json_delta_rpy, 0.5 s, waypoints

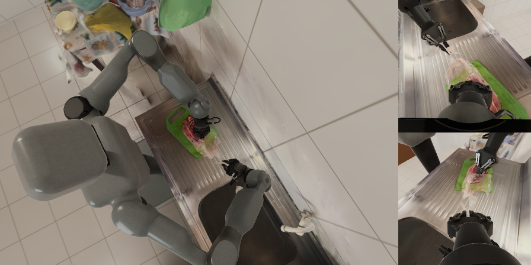R 417 -223 156, -24 45 -86, 88 48 0, 13. L 379 -61 157, -16 -41 -90, -93 38 -1, 0. Camera 295 -212 1365, 7 16 -98, 88 -48 -1

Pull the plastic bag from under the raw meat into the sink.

{"right": {"position": {"x": 2.0, "y": -73.8, "z": 17.2}, "rotation": {"roll": -0.3, "pitch": -0.6, "yaw": -6.8}, "grip": 0.00}, "left": {"position": {"x": -0.9, "y": 0.8, "z": -0.8}, "rotation": {"roll": 0.1, "pitch": 0.1, "yaw": 0.0}}}
